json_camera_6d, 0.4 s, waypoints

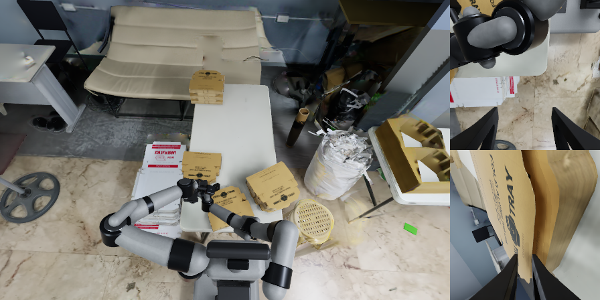R -160 192 1453, -28 -41 87, -5 91 42, 13. L -156 233 1156, -1 57 82, -4 82 -57, 50. Camera 1384, 2 -54 -84
{"right": {"position": [-0.160, 0.192, 1.453], "rotation": [0.958, -0.073, 0.276, -0.050, 0.908, 0.416], "gripper": 0.013}, "left": {"position": [-0.156, 0.233, 1.156], "rotation": [0.999, 0.035, -0.016, -0.038, 0.819, -0.573], "gripper": 0.050}}

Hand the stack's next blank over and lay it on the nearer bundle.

{"right": {"position": [-0.104, 0.267, 1.353], "rotation": [0.912, -0.202, 0.358, 0.006, 0.877, 0.480], "gripper": 0.012}, "left": {"position": [-0.156, 0.233, 1.156], "rotation": [0.999, 0.035, -0.015, -0.038, 0.819, -0.573], "gripper": 0.050}}
